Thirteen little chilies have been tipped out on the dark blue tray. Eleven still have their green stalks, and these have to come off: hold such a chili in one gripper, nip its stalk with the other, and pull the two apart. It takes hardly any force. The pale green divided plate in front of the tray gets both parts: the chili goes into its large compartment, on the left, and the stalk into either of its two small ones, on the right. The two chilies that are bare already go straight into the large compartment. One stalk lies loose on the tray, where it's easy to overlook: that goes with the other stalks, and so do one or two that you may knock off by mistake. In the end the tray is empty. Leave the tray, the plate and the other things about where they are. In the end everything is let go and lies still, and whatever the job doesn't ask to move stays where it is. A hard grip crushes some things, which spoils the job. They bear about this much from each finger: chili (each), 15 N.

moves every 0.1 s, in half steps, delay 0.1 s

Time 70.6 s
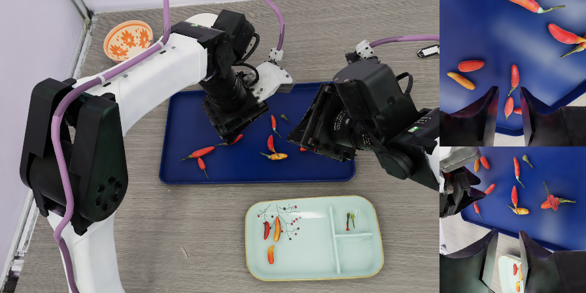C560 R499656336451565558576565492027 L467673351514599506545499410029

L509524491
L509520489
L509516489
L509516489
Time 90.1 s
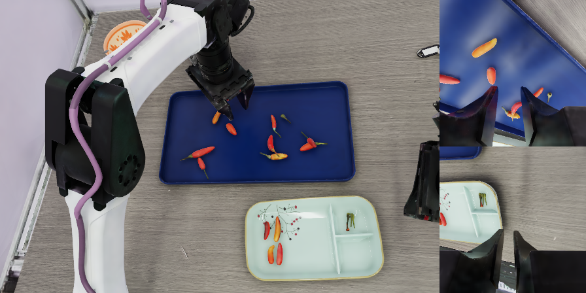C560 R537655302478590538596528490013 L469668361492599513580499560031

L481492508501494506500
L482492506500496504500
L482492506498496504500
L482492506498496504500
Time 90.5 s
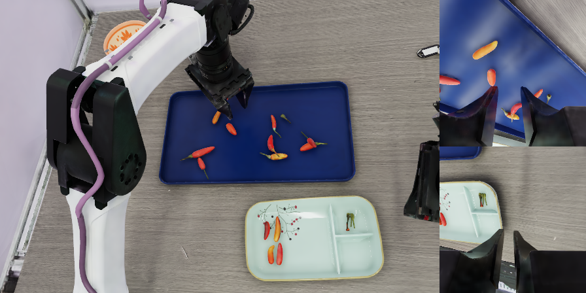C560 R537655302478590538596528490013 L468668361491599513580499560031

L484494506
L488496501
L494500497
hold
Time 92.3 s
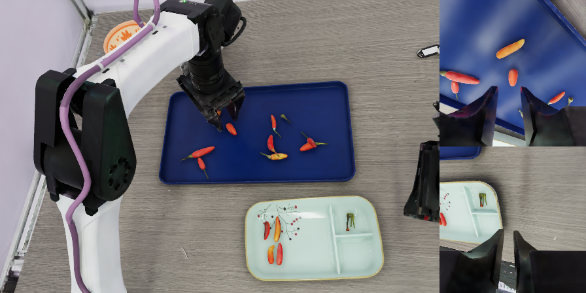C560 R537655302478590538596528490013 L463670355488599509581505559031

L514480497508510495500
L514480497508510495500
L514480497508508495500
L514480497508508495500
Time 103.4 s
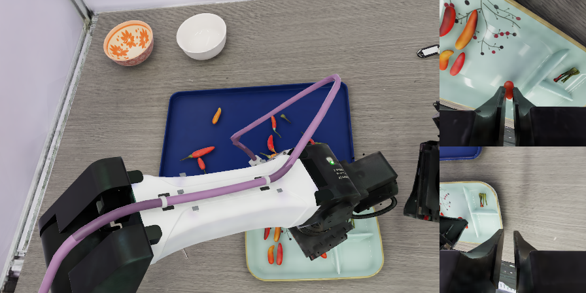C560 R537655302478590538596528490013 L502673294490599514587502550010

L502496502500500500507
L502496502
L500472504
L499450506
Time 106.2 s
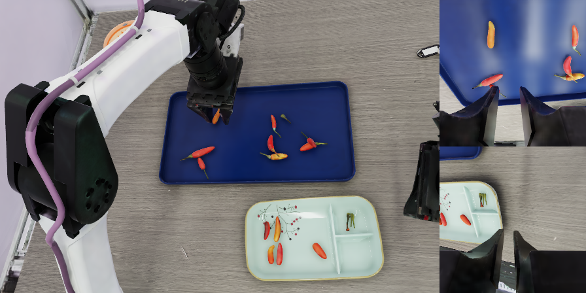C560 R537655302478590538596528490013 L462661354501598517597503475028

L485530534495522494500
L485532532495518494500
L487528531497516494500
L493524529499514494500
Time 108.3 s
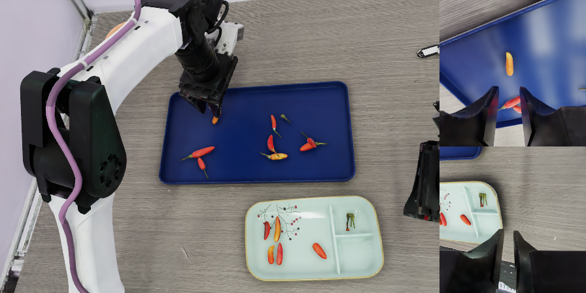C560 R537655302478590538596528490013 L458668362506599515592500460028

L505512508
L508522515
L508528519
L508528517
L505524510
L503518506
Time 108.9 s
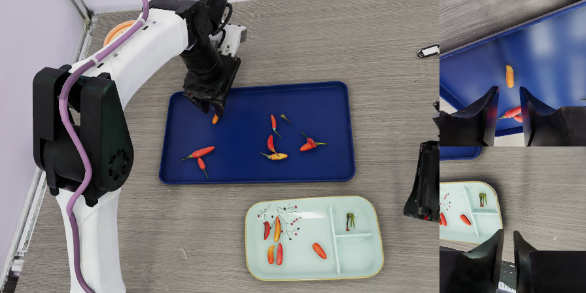C560 R537655302478590538596528490013 L459672365506599514592500460028

L502516504
L502520500
L500526496
L497530490
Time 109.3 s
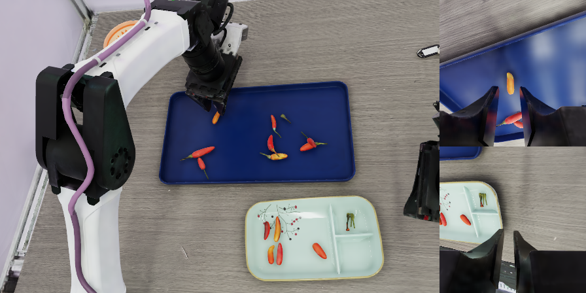C560 R537655302478590538596528490013 L459673367507598517592500460028

L497528486494500503500
L494526482492500503500
L494522482492500503500
L494520482494500503500
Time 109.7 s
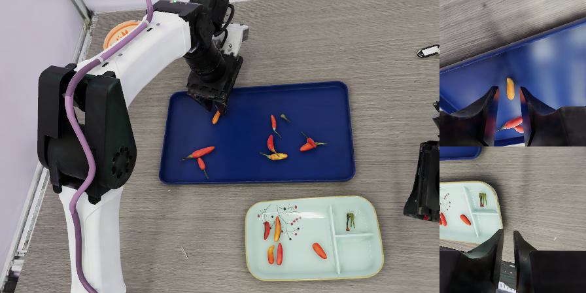C560 R537655302478590538596528490013 L460674367507598517592500460028

L494516484494500503500
L494516484494500503500
L496512484494500503500
L497510488
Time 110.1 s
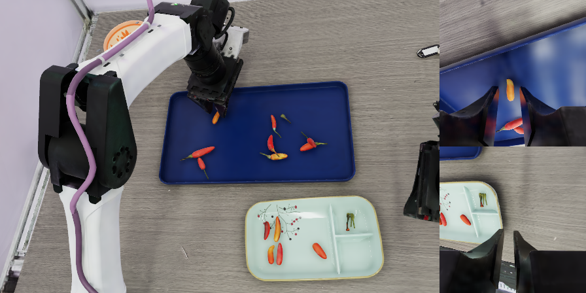C560 R537654302478590538596528490013 L459675366507599516592500460028

L497506492
L500502496
hold
hold
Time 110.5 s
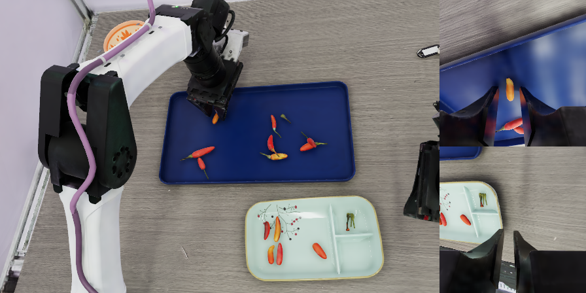C560 R537654302478590538596528490013 L459676365506599515592500460028

L500504498498500500479
L500506498498500500479
L500504498500500500485
hold
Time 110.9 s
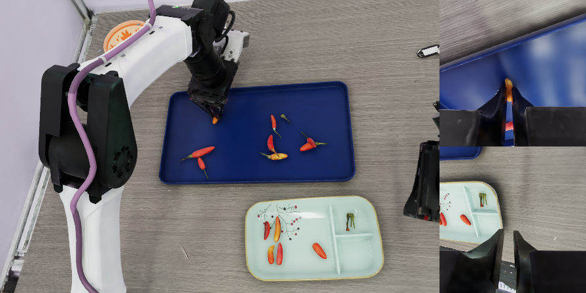C560 R537654302478590538596528490013 L459676365507599514592499460007

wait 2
L500480498
L502456496
L510420483
L519384472
L538386456
L555396442508498497500
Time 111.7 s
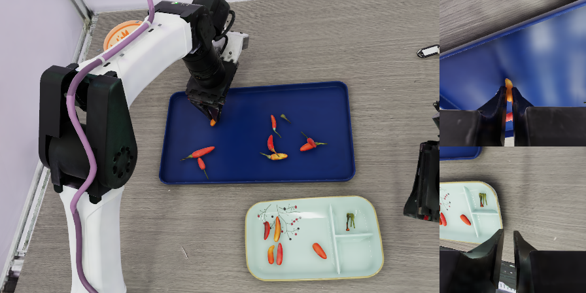C560 R537654302478590538596528490013 L459673362505599510592499460007

L560418432508498497500
L559446422504496500500
L553468421502494500500
L549474427504492500500
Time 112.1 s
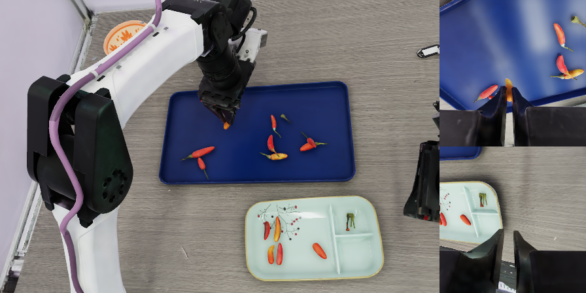C560 R537654302478590538596528490013 L469665351506599511590499457007

L552470431508492497500
L558462440512490495500
L561460446514490495500
L563462444514492495500
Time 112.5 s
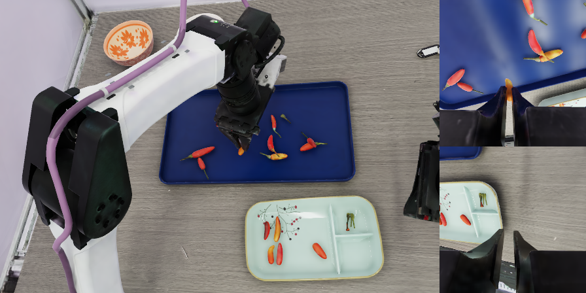C560 R537654302478590538596528490013 L477665338504600509590500457007

L560468440512492495500
L556470440512492495500
L558470440512490495500
L560468440511490493500
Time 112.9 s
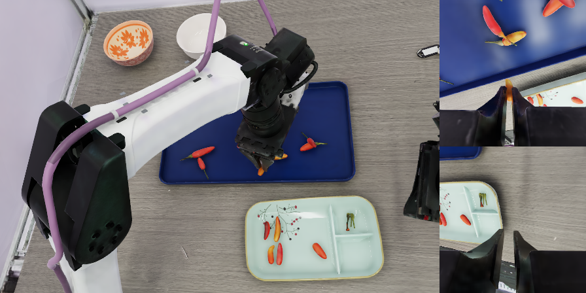C560 R537654302478590538596528490013 L485665327504599510590501457007

L559468442511490493500
L558470440509490493500
L558470438509490493500
L556472438510490495500
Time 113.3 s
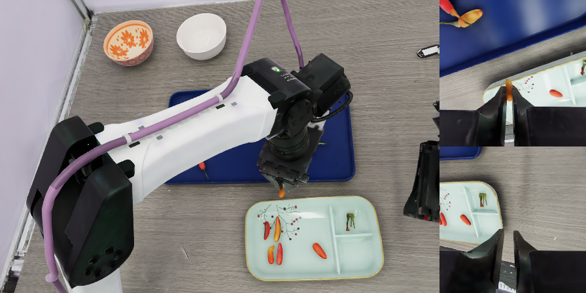C560 R537654302478590538596528490013 L494665316504599511590501457007

L551486445510490495500
L542498454508490495500
L533508467508490495500
L528510477508490495500
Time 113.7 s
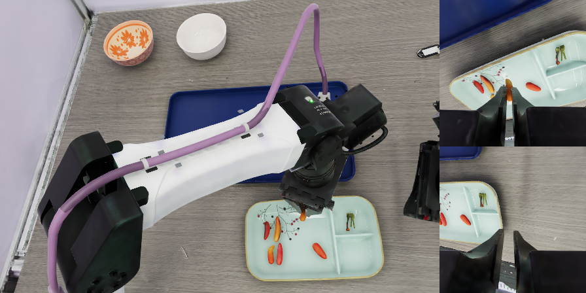C560 R537654302478590538596528490013 L500666307504599511590501457007

L525508486508492495500
L520510494508494495500
L514514501506494495500
L509516505506494497500
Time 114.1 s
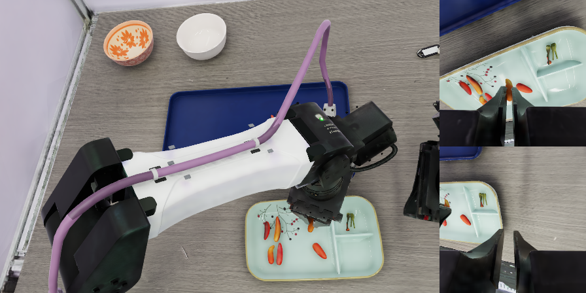C560 R537654302478590538596528490013 L502668304505599512591501459007

L509516505506496497500
L509516505506496497500
L509516505506496499500
L509514505506496499500
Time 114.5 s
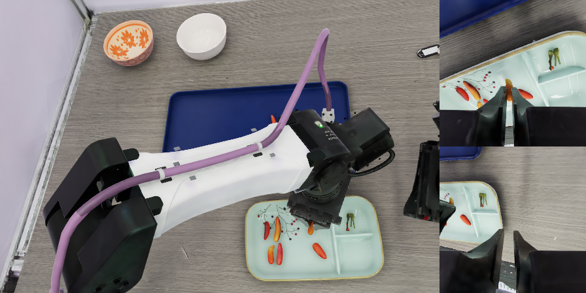C560 R537654302478590538596528490013 L502671304505599512591500459007

L509508505506496499500
L508502503506496497500
L508496503
L508496503
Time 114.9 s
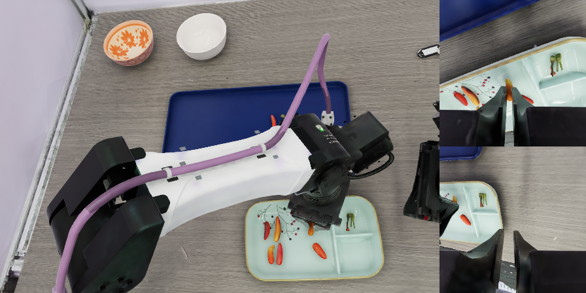C560 R537654302478590538596528490013 L502673305505599513592500460007

L508494503
L506494503
L506494503
L504494504
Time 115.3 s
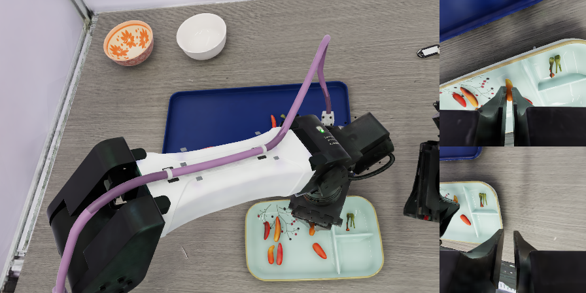C560 R537654302478590538596528490013 L502673305505599514592501460007

L504494504
L504494502
L504494502
L504494502
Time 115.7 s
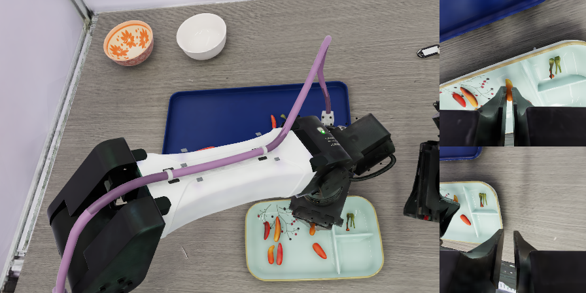C560 R537654302478590538596528490013 L503673305505599515592501461007

L504494502
L502494502
L502494502
L502494502
L502494502
L502494502
L502494502
L502494502
L502494502
L502494502
L502496502
L502496502
L502496502
R500498500 L502496502500500500508
L502496502500500500508
L502498500500500500507
L496502498
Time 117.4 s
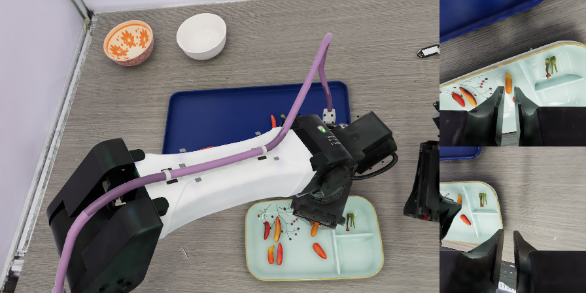C560 R537654302478590538596528490013 L504672305506599516592500461014

R486498519505502512500 L494480499
R472496539512504523500 L492456503
R456494565515506531500 L486442523498494502500
R447498579517508532500 L480436542498488502500
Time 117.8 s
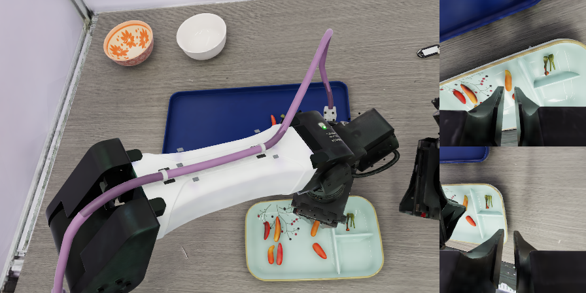C560 R534653305472586542593535491013 L505668306507598516592500461014

R442500586515508531500 L467446557496482504500
R436496591517508530500 L455474571495480507507
R435488595519508532500 L451496573493480509507
R433480601521508534500 L451512575493482509505
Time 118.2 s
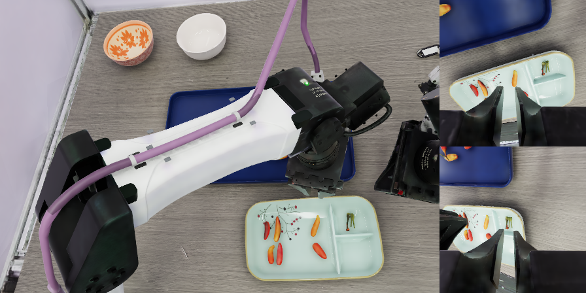C560 R527656315464581545588545489013 L502658318508598519596497472021

R432470605523508534515 L455524579491482511500
R432466609526508536515 L458532580491482511500
R432466607525508534511 L460534580489482509500
R450468581521506526500 L457534579489482509500
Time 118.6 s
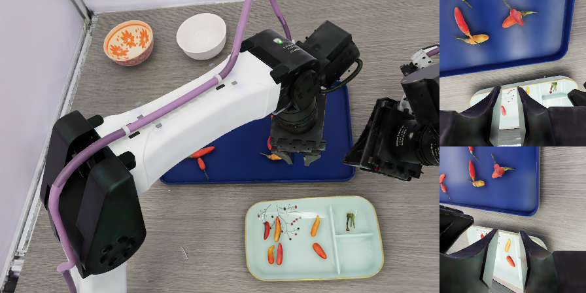C560 R518656327456573552581557489027 L497658332506598520598498483021

R467470555516504519500 L457532579491482507500
R481470534513502513500 L461532572491484507500
R488474525511500509500 L468534547489490507500
R490480521509500507500 L473540537489492507500
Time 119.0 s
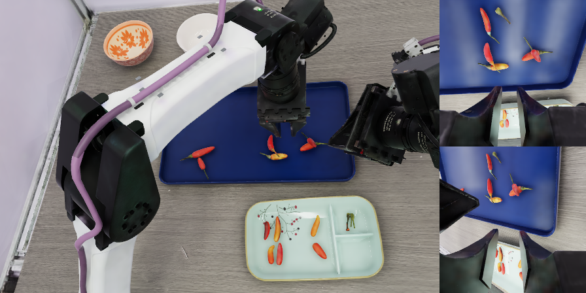C560 R515655332453569555578562490027 L492659345504598521600498493021

R492482519509500507500 L476544526489492507500
R494486519507500505500 L478546526489492507500
R497492512 L478546526489492507500
R501498508 L480544522488494505500
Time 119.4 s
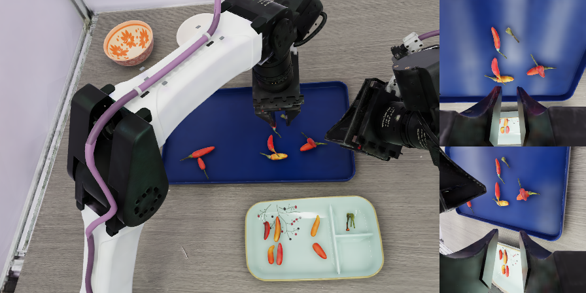C560 R513652334450565557576565492027 L491661350502598520600499497021

L479542516490494505500
R502504498 L481540512490494505500
R502504498 L483538512490494505500
R502504498 L485540513490494505500
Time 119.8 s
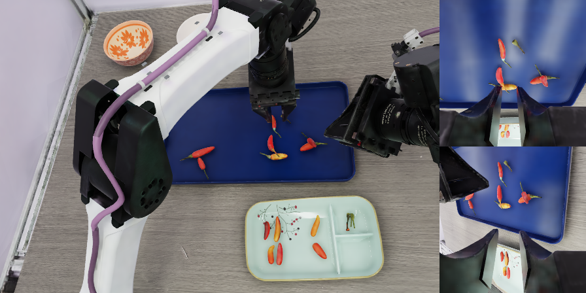C560 R514652335450565558576565492027 L489662352501598520600499499021

R502504498 L485540513490494505500
R502504498 L484538506490496505500
R502502498 L486534501490496505500
L488532497490498505500
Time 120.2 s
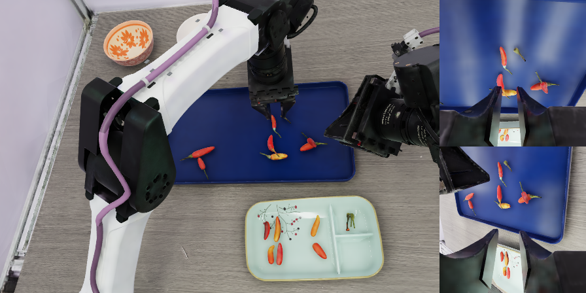C560 R514652335450565558576565492027 L489663355501598520600499500021

L488532497490498505500
L488532497490498505500
L488532497490498505500
L490530497490498505500
L494520497494498503500
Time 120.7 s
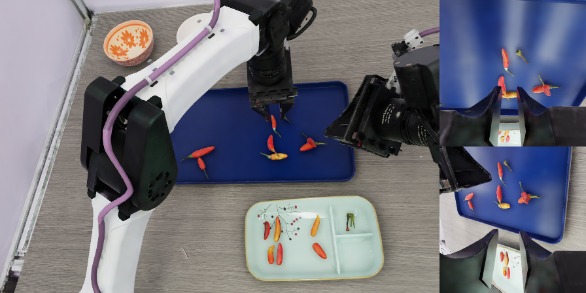C560 R514652335450565558576565492027 L487667355499599517600501501021

L498506498
L502496498
L502494500
L502494500
L502494500
L502494500
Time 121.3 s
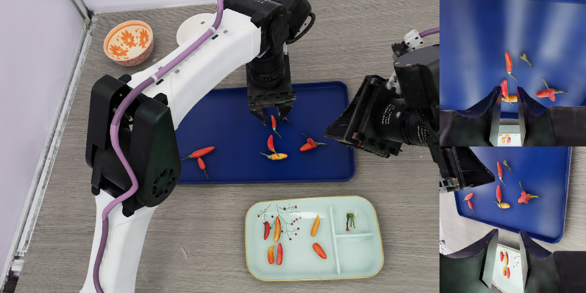C560 R514652335450565558576565492027 L487668354498599515600501502021

L500494500
L500494500
L500496500
L500496500
L500496500
L500496500
L500496500
L500496500
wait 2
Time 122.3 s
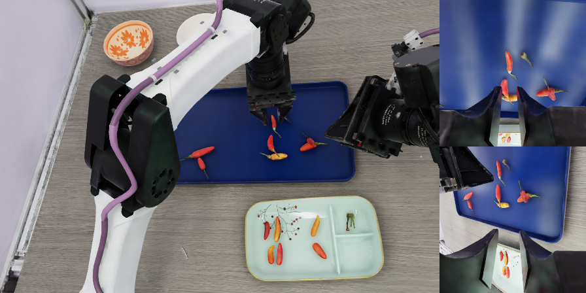C560 R514652334451565557576565492027 L487667354498599515600501502021

hold
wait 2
L500506504500500500494
L501512506500500500494
L499516508498500500495
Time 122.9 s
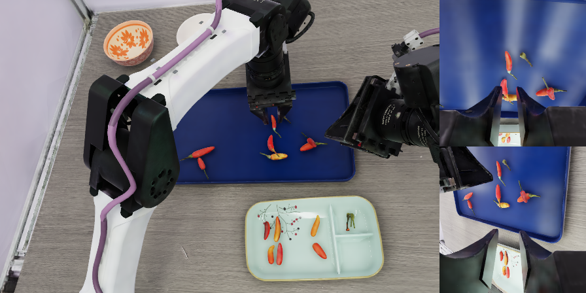C560 R514652334451565557576565492027 L487667354499599516600501502016

L499520510
L497526512
L497530514
L498536516
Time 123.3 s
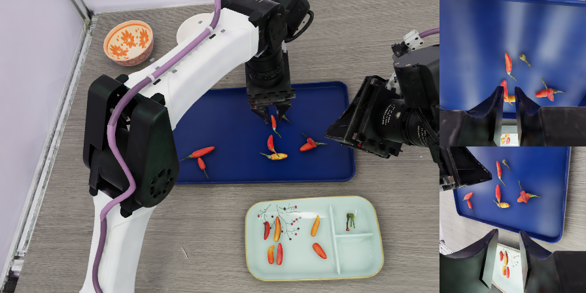C560 R514652334451565557576565492027 L487667355500599517600500502016

L499536514
L501542512
L501546508
L501544506
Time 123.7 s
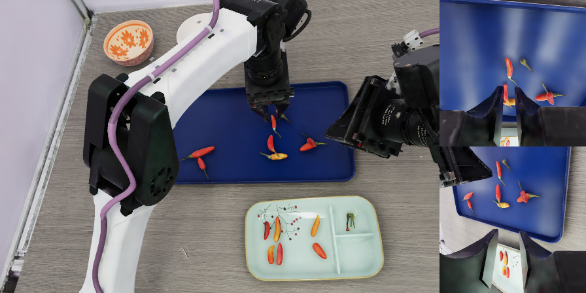C560 R514652334451565557576565492027 L487668356500599517600500503016

L498546504
L496550500494504505500
L496552498492504505500
L496550498492502505500
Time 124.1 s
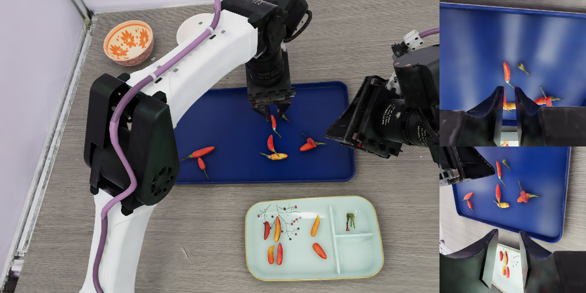C560 R514652334451565557576565492027 L487670357501598518600499502016

L496546498494502505500
L494544499492502505500
L494544497492502505500
L496538498492502505500
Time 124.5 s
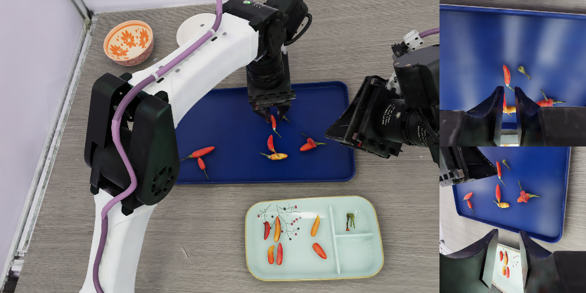C560 R514652334451565557576565492027 L488671357501598519600499502016

L494538499492502505500
L494534499494502505500
L496520500
hold
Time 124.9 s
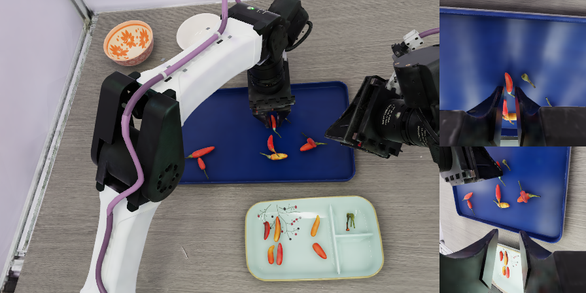C560 R514652334451565557576565492027 L487676357499599515600501501016

L502496502
L502496500
L500496500
L500496498
L500496498
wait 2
L500496498
L500496500
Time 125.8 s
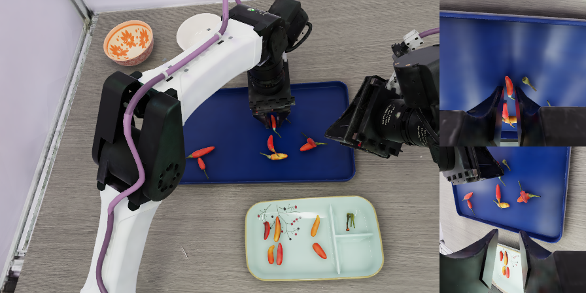C560 R514652334451565557576565492027 L487676357499599515600501501016

L502494500
L502494500
L502494500
L500496500
L500496500
L500496500
L500496500
L500496500
L500502500
L500506500
L502506500500500500491
L502506500500500500491
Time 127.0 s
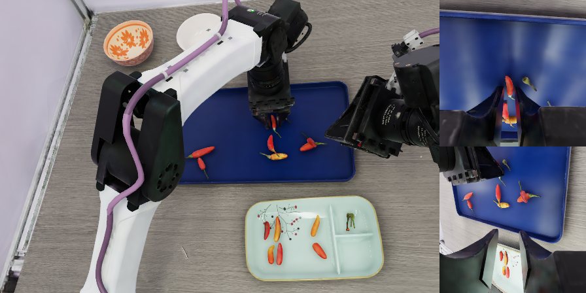C560 R514652334451565557576565492027 L487676357499599516600501501012

L500506500498500500494
L500506500
L502486498
L502468496
L504452496496502484508
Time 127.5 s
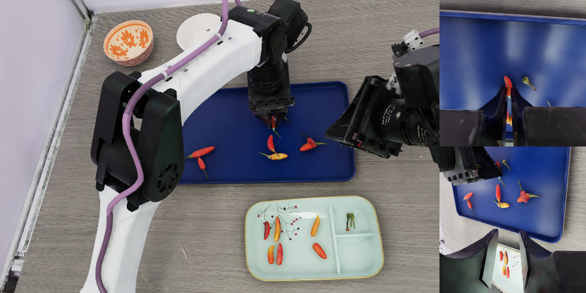C560 R514652334451565557576565492027 L487676357499599516600501501006

L508440495497504468500
L511432493495508452500
L509432491495510444500
L521448486494512438500
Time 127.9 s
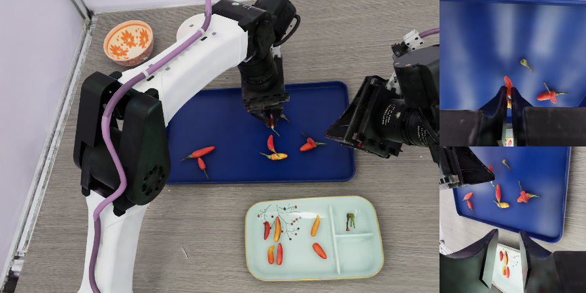C560 R514652334451565557576565492027 L486668355514598513599486501006

L532464477494514436500
R476506502 L541480466494516434500
R458512504 L547482467496514436500
R456512506 L543480484501512448500
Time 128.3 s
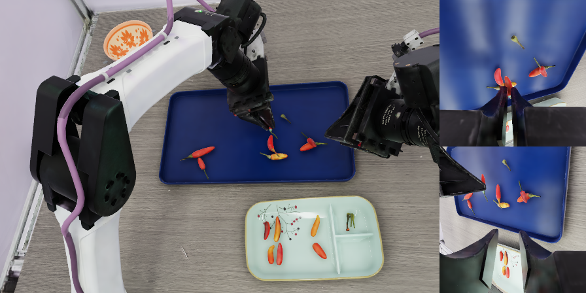C560 R513652334450565557576564492027 L487666348538592506592462499006

R449514509 L540478496504510455500
R455512512 L535478505506508461500
R457510516502506502500 L526484501505508467500
R459508516502506502500 L520486500503506472500
